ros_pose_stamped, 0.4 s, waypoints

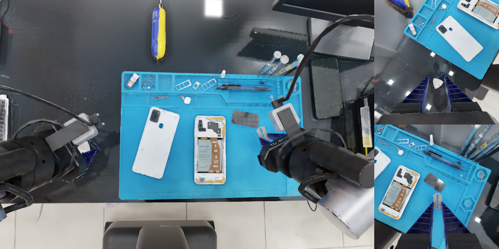R 340 -244 48, 36 18 -91, 45 -89 0, 21. L 325 155 41, 27 -41 -87, -83 -55 0, 41. Camera 301 11 693, 10 -11 -99, 1 -99 11
right_pose: {position: {x: 0.3400, y: -0.2439, z: 0.0478}, orientation: {x: -0.951, y: -0.226, z: -0.203, w: 0.048}}
right_gripper: {position: 0.0208}
left_pose: {position: {x: 0.3249, y: 0.1551, z: 0.0411}, orientation: {x: 0.852, y: -0.458, z: 0.223, w: 0.121}}
left_gripper: {position: 0.0411}

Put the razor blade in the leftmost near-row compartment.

right_pose: {position: {x: 0.3549, y: -0.1905, z: 0.0462}, orientation: {x: -0.925, y: -0.320, z: -0.194, w: 0.067}}
right_gripper: {position: 0.0189}
left_pose: {position: {x: 0.2993, y: 0.1820, z: 0.0276}, orientation: {x: 0.880, y: -0.401, z: 0.232, w: 0.110}}
left_gripper: {position: 0.0413}
